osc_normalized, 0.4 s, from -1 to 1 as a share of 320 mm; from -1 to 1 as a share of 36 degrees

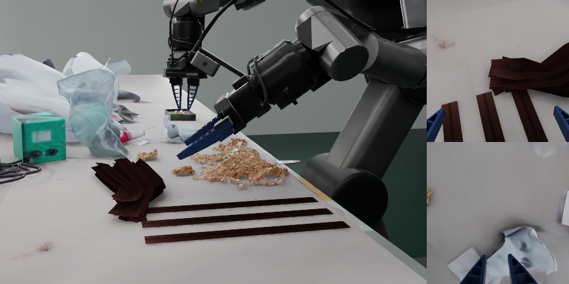R 350 -276 106, 5 13 -99, 91 -41 0, 20. L 434 323 126, 78 -20 -59, -26 -97 -1, 101. Camera 564 1131 311, -20 -96 -21, -98 21 0

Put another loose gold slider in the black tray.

[-0.005, 0.381, -0.145, -0.047, 0.027, 0.401, 0.60, 0.000, 0.000, 0.000, 0.000, 0.000, 0.000, -1.00]
